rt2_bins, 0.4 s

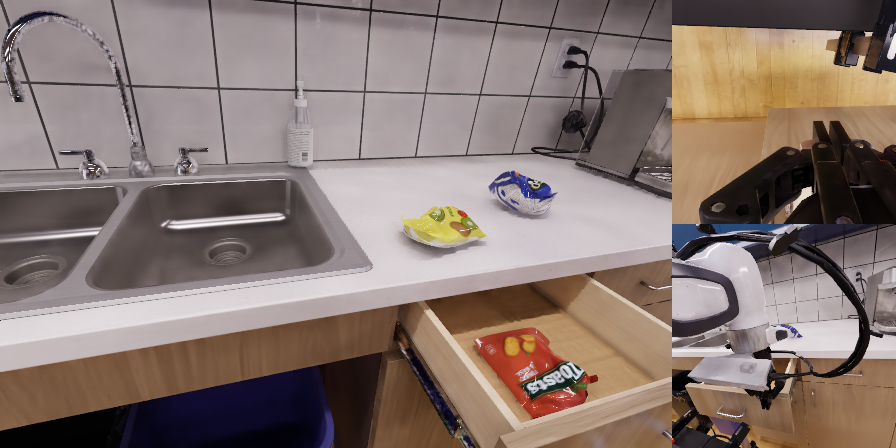R 269 -159 153, -1 1 -100, -5 100 1, 8. Camera 150 440 469, 86 -23 -45, -23 -97 5

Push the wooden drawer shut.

0 129 126 118 128 128 128 230
